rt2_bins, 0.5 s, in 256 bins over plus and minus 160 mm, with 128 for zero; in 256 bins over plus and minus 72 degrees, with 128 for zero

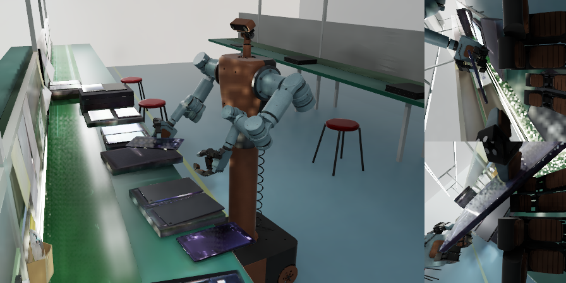R 451 -101 163, 28 96 1, -27 7 96, 6, tips -73 -82 99, -71 -104 107, -43 -97 93, -14 -82 62, 5 -92 52. L 358 137 136, 56 -79 24, 12 -21 -97, 41, tips -74 77 106, -76 126 112, -55 141 112, -12 83 63, 8 91 52. Base. Camera 1184 1665 858, -48 -81 -34, -86 51 0

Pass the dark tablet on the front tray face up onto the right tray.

0 44 67 117 129 126 103 255 128 128 128 128 128 128 128 128 128 128 128 128 128 128 128 108 233 91 125 143 136 179 128 128 128 128 128 128 128 128 128 128 128 128 128 128 128 128 128 128
